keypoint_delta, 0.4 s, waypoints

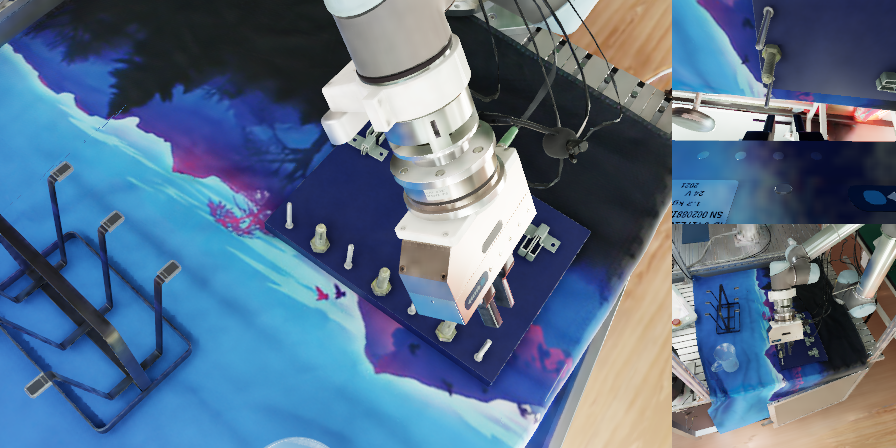R 192 634 269, 43 81 -39, 57 9 82, 19. Camera 725, 5 87 49, 100 -5 0

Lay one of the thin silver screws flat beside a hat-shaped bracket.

R485504491502494489517487489
